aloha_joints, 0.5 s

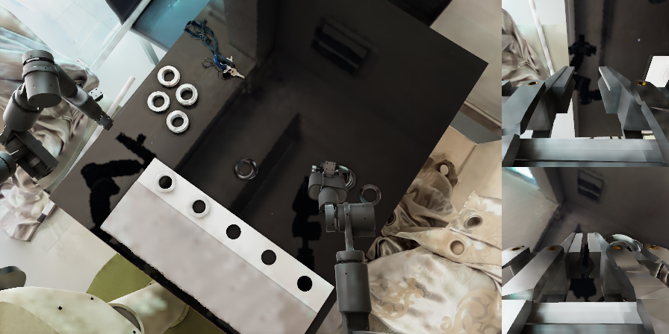R joints -14 81 5 -45 67 52 14, 676 -197 40, 49 16 -86, 42 -90 7, 6. L joints -125 -80 110 -111 -35 138 -39, 403 403 113, -4 -4 -100, 0 -100 4, 29. Camera 365 -145 1202, 16 11 -98, 58 -82 0
[-2.182, -1.397, 1.928, -1.932, -0.607, 2.410, -0.681, 0.37, -0.252, 1.412, 0.081, -0.777, 1.173, 0.906, 0.243, 0.08]

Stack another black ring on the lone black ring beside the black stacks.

[-2.182, -1.397, 1.928, -1.932, -0.607, 2.410, -0.681, 0.39, -0.407, 1.653, 0.564, -0.709, 0.909, 1.211, -0.231, 0.07]
